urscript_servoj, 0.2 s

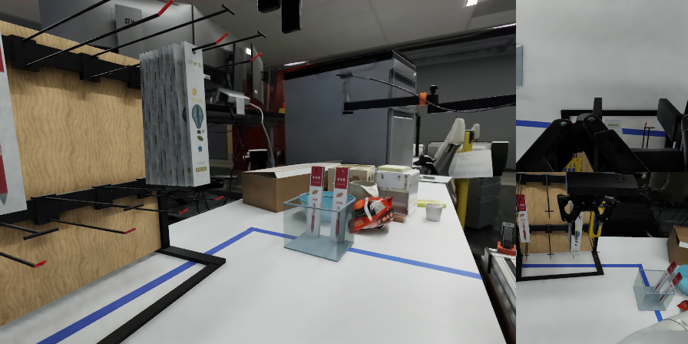R joints 18 -38 4 -141 1 104 15, 329 134 396, 0 0 -100, -9 100 0, 53. Camera 191 398 267, 54 -83 -13, -84 -54 -2
servoj([0.3069, -0.6613, 0.0701, -2.4681, 0.0256, 1.8147, 0.2675])
rq_move(98)

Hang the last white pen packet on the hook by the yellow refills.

servoj([0.3031, -0.6532, 0.0709, -2.4612, 0.0258, 1.8143, 0.2632])
rq_move(97)
